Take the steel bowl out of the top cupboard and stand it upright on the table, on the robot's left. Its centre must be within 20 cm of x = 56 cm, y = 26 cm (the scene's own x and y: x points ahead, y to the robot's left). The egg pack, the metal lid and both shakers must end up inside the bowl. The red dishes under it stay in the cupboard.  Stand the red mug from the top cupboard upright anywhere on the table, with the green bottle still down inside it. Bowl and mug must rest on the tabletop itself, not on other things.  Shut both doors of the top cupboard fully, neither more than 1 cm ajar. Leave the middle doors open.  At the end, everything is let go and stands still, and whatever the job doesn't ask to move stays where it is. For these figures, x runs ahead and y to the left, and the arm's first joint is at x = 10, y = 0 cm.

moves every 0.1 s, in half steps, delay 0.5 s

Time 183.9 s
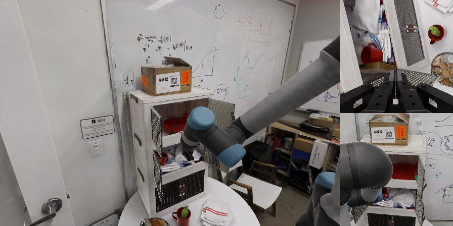C518 R513597410488578562516563424002

R377460453502506500499
R377488473
R392494495
R422498545
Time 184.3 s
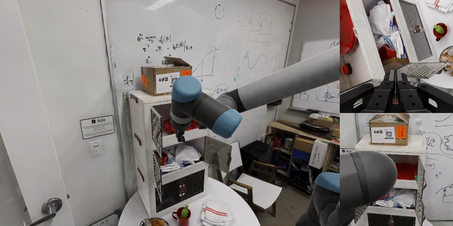C518 R505572402496576565506565424002

R441498579
R463498606
R472498611
R491496592
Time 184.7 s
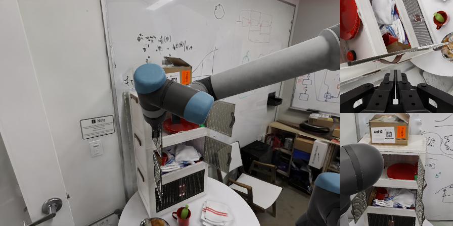C518 R485566396498575566503566425002

R504496573
R532498538
R552498522501498502499
R580496519504492501499
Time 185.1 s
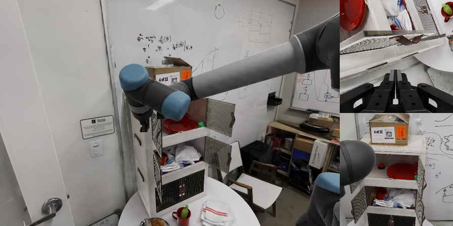C518 R474566409498575566503566425002

R592494530506486501499
R596494547508484502499
R589492558508482502499
R580492572508482502499
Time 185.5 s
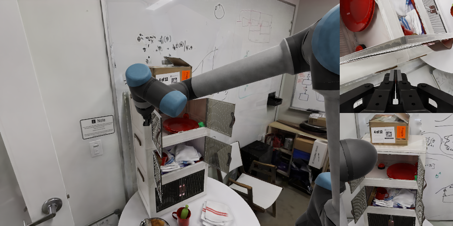C518 R477566421498575566503566425002

R574494579508482502499
R557494589507484504499
R546494595508484502499
R529494589508486502499
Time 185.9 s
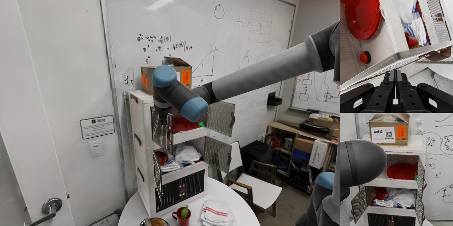C518 R492566427492573568509568427002

R520496581506486501499
R508498572506488501499
R502496570506488501499
R495498558506490501499
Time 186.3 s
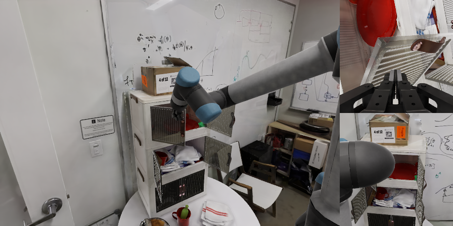C518 R504566442483570570516572432002

R492496552503492503499
R491496539501494502499
R492496535502496500499
R494496527502496500499
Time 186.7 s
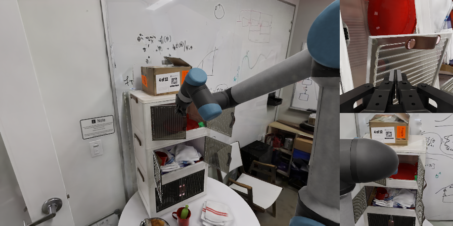C518 R508565457477567570521574436002

R494496525504496501499
R496496516
R498496508
hold
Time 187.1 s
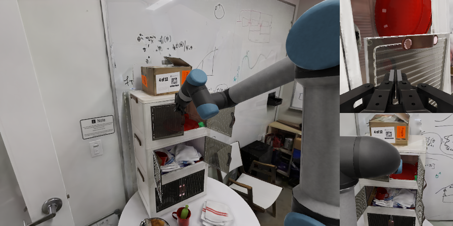C518 R506565465473566570523575439002

R500496502
R500496502
hold
hold
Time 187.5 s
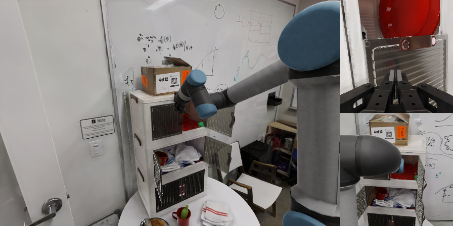C518 R505565469471565570525576440002

hold
R506498491
R515498481
R537500457
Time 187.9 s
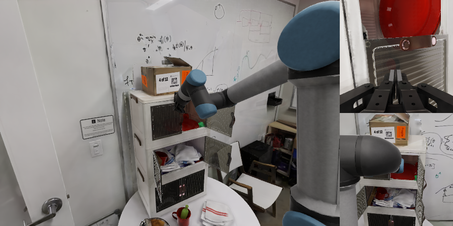C518 R505565469471565571524576440002

R555500441498498500499
R592498433497490497499
R615498437497482497499
R639498450495472497499
R643500461495470497499
R647498471493468494499
R645500470493468494499
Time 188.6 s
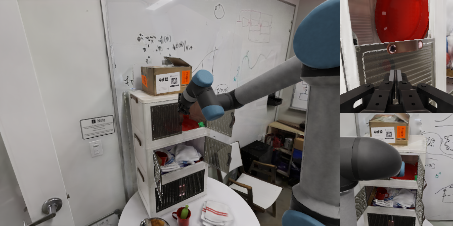C518 R512565461470565570525576440002

R636500472493470494499
R625500474495472495499
R612502477495474495499
R608502478495476497499
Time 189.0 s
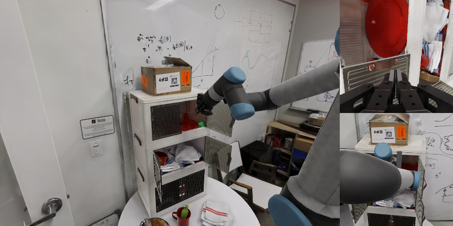C518 R537565453461568562537573443002

R605502483495478497499
R605500490497480497499
R616498513497482497499
R626498533499484498499
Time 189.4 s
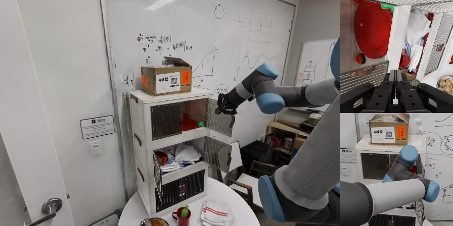C518 R561565448453572551550570448002

R623498562499490498499
R611500577
R572500589
R537502589
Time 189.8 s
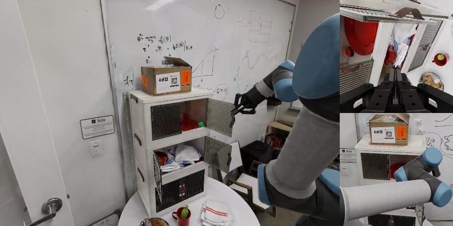C518 R581565446448574542558567454002

R477502589
R442502589
R417500581
R419500576
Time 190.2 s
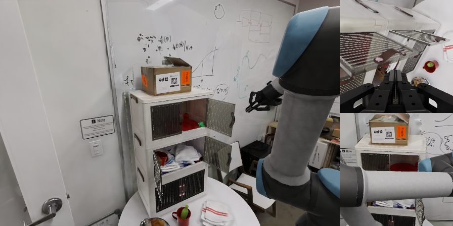C518 R602565457446575538561566457002

R431502541
R441502515
R449502474500502502499
R447502455
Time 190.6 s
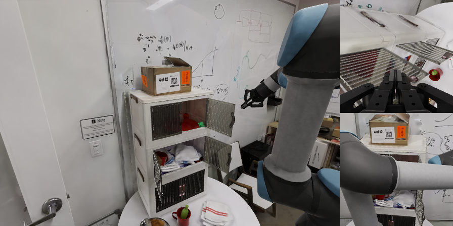C518 R599565474446575538561566457002

R433502437501508504499
R418500436503514505499
R404500445505518505499
R399502456505518505499
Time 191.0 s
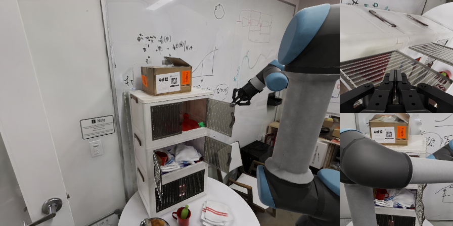C518 R587565481446575538561566456002

R393502473505516505499
R391502483505518505499
R393502502505516505499
R396504513503516505499
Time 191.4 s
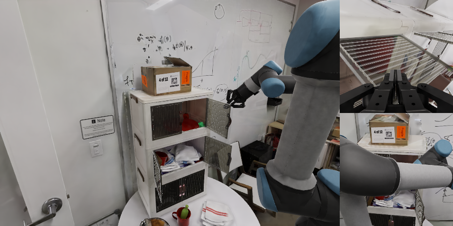C518 R575565471447573543557568454002

R410504524503514505499
R422502527503514505499
R437502533503512503499
R442502536501510502499
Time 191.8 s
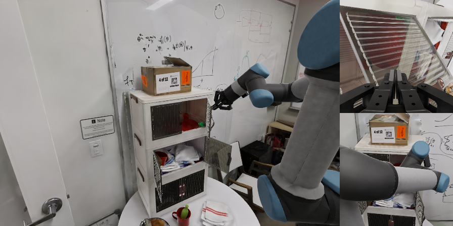C518 R556564467450570551549572451002

R453502534501508502499
R460502530501508502499
R472502524501506502499
R476502523502506500499
